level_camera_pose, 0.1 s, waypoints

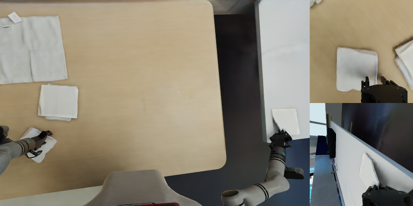R 745 769 -132, 64 53 56, -45 84 -29, 9. L -399 834 -152, 0 100 -1, 57 1 82, 43. Camera 855, 13 99 2, 99 -13 0
R686692217564553556455584471009 L400708212500600499557501582043

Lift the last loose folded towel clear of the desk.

R686693217564553556454584472000 L400709212500600500557500582045
